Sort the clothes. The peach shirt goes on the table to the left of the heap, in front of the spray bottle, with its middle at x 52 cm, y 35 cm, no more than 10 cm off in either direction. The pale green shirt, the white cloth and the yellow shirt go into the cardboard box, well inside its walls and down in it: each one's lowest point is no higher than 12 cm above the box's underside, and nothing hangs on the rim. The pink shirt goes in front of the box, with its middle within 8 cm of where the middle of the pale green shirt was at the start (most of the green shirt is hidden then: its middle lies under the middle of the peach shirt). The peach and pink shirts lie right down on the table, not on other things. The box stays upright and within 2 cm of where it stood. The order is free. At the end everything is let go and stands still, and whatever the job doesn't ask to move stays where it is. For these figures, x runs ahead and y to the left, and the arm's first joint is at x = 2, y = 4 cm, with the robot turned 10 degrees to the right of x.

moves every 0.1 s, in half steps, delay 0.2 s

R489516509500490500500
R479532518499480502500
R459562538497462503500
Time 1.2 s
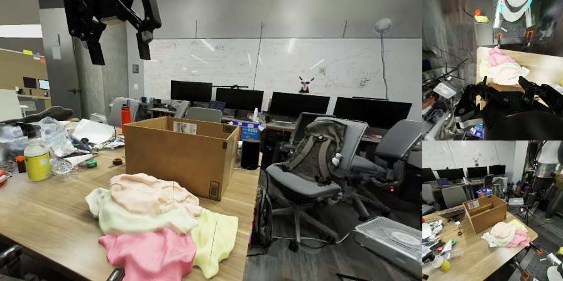C514 R462492330515599503403514521084e425432212

R443584554497450503500
R429608566495438503500
R421620572493430505500
R417626577492426506500
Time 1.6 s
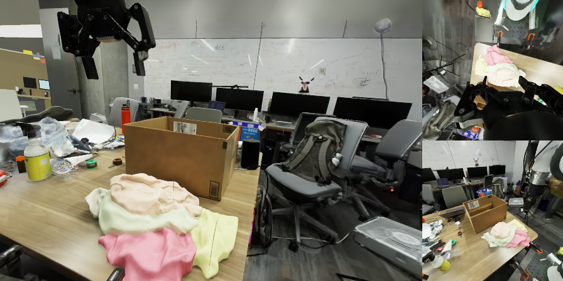C514 R454504337514599504401514496084e430428216

R419626578492424509500
R418626579492424509500
R419626581492422509500
R418628582491424508500
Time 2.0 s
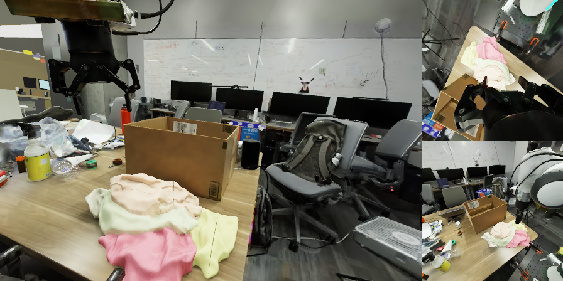C514 R443520346511599505408512463084e435423227

R418628582491424508500
R416628584491424508500
R415626588491424508500
R417626592491424508500
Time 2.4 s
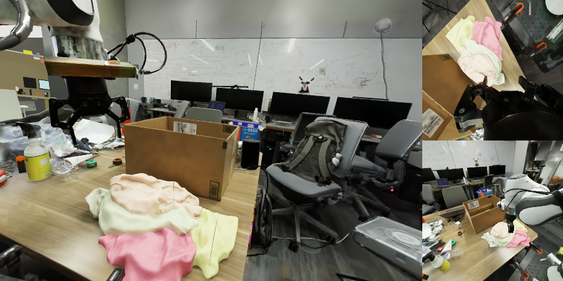C514 R431539355507600505429508431084e438417249

R419628596492424506500
R424622593492430506500
R430614590493434505500
R443592578495448503500
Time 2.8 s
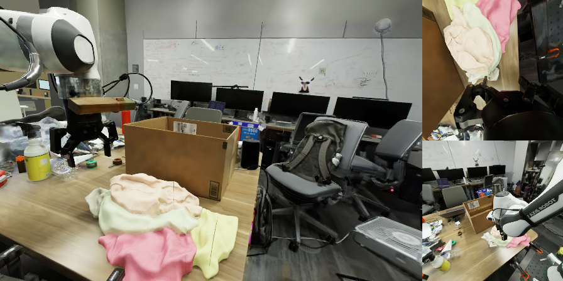C514 R419556365503600502460503409084e434417273

R451572569496458505500
R465542549497474503500
R476518537500486503500
R485502527502494504500
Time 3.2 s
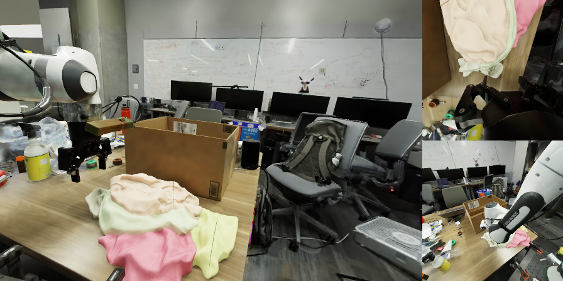C514 R413570373502600499482499402084e429422291

R489494519502496504500
R490492515
R489492512
R492494509
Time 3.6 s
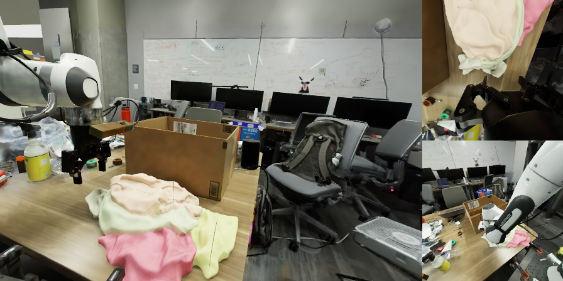C514 R412570375502600499484499401084e428424294

R493496505
hold
hold
hold
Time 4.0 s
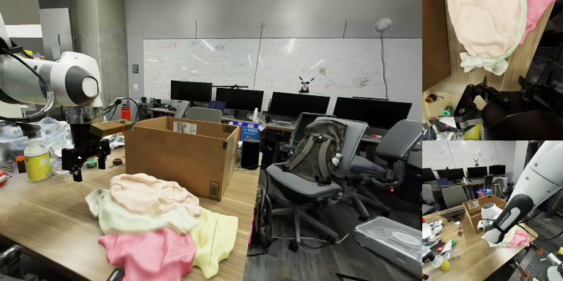C514 R411570376500600500485500401084e428424294

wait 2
R498522496
R495542493
R492572491
R490594494503498500500
R493604496
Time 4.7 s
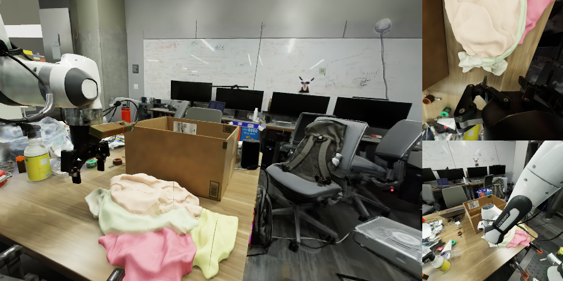C514 R410573375500600498485498401084e427425297

R496606499
R499592502
R499576507
R499560513
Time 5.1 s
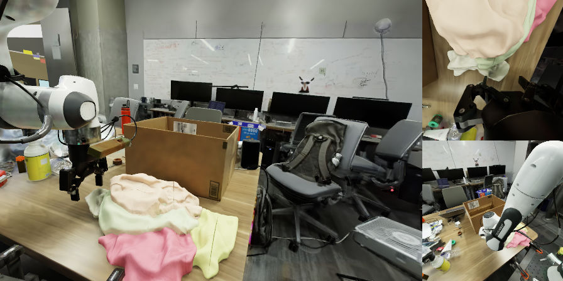C514 R410588373501600498486499401084e424431306

R498550514
R499544513
R498542511
R498530509504502501460
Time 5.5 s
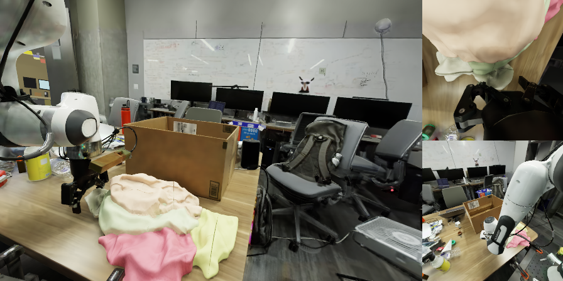C514 R410596373501600498486498401084e423436312

R498520509504502501460
R500512506502502501460
R503514497500502500460
R504518490498502499460
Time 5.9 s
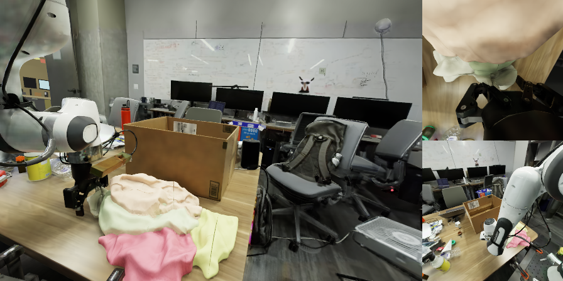C514 R409597376500600501486501401058e422438314

R504520483497500500460
R506522478497500500460
R506520481497500500461
R505514488500500500465
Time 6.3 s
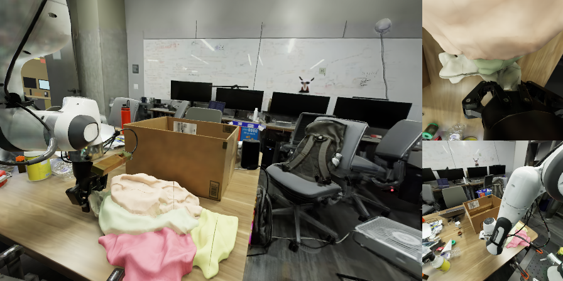C514 R409598376500600500486500401036e423439315

R504504493500500500469
R502506491500500500471
R502506491500500500472
R502506491500500500472
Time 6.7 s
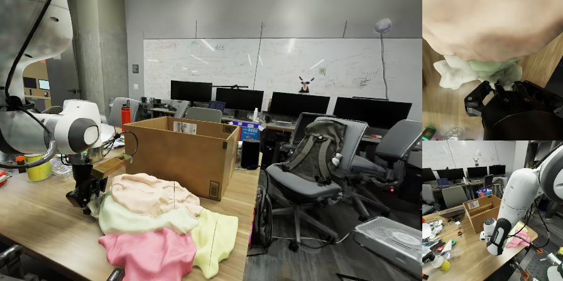C514 R409599376500600500486500401029e423439315

R502506491500500500472
R502506491
R502506491
R502506491
R502506491
R502506491
R502506491
R502506491
R502506491
R502506491
R502506491
R502506491
R502506491
R483494496
R463482500
R438454504
R417426510
R423390512
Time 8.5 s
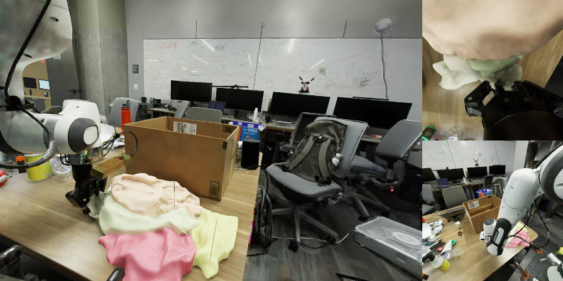C514 R407599376500600500486500401028e422438314

R440360514
R470336513
R492326512
R515310513504500498490
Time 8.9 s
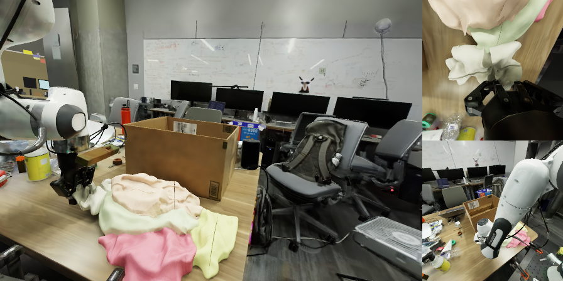C514 R396587377499600499487499401028e421434308

R528300514
R542290516503496497490
R551284518503494497490
R555284522503492497490
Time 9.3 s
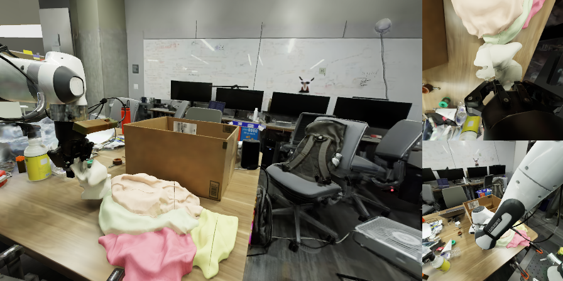C514 R397563380499600499487499401028e425424294

R555286522504492495490
R555290522504492495490
R555292522504492495490
R557296526504492495490
